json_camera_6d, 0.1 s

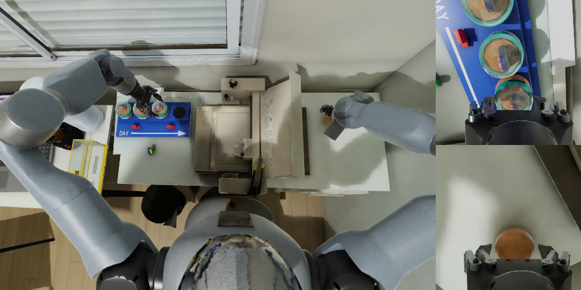R 467 -113 1012, 25 -6 97, -80 -57 17, 79. L -237 -146 1006, 36 30 88, 24 -94 22, 64. Camera 1002, -5 -22 -97
{"right": {"position": [0.467, -0.113, 1.012], "rotation": [-0.543, 0.818, 0.189, -0.802, -0.572, 0.169], "gripper": 0.079}, "left": {"position": [-0.237, -0.146, 1.006], "rotation": [-0.900, -0.128, 0.416, 0.238, -0.945, 0.225], "gripper": 0.064}}

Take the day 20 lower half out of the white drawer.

{"right": {"position": [0.467, -0.113, 1.012], "rotation": [-0.543, 0.818, 0.189, -0.802, -0.572, 0.169], "gripper": 0.076}, "left": {"position": [-0.236, -0.147, 1.007], "rotation": [-0.900, -0.128, 0.417, 0.238, -0.945, 0.224], "gripper": 0.022}}
